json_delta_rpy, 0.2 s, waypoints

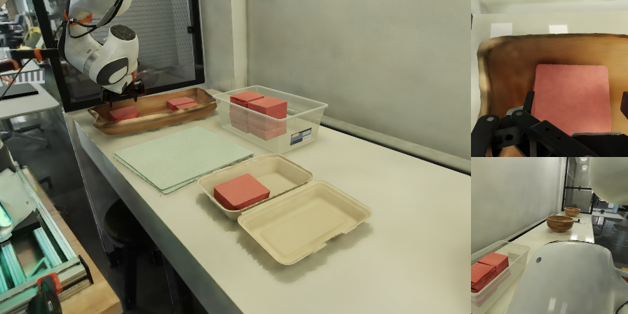R 463 458 77, 12 64 -76, 99 -16 2, 88. Camera 25 -689 409, 58 68 -45, 75 -66 -5

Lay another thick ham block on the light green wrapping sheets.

{"arm": {"position": {"x": 2.0, "y": 4.4, "z": -22.9}, "rotation": {"roll": 0.4, "pitch": 1.4, "yaw": -1.4}}}
